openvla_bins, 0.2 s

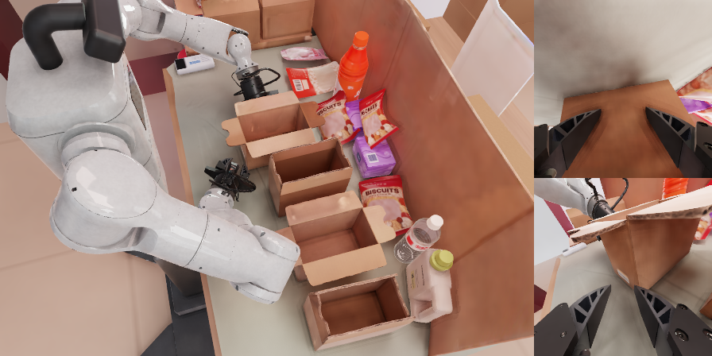R -95 -40 1120, 20 -58 79, 92 40 5, 38. L -2 -175 1200, 33 92 18, 94 -34 -2, 82. Camera 993, 0 -51 -86

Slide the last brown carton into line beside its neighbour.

128 128 128 128 128 128 110 129 129 128 128 128 128 234
